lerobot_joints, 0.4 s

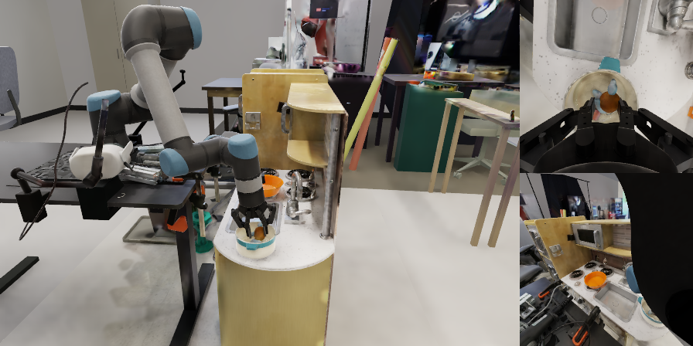R joints -220 -41 98 -149 -81 -139, 600 -283 62, 12 10 -99, 98 15 13, 36. Camera 719 -1146 601, -12 92 -37, 99 13 0
{"j1.pos": -220.2, "j2.pos": -40.8, "j3.pos": 98.0, "j4.pos": -149.0, "j5.pos": -81.3, "j6.pos": -139.2, "grip.pos": 43}

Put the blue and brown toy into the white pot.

{"j1.pos": -220.0, "j2.pos": -40.1, "j3.pos": 97.9, "j4.pos": -149.7, "j5.pos": -81.5, "j6.pos": -139.0, "grip.pos": 67}
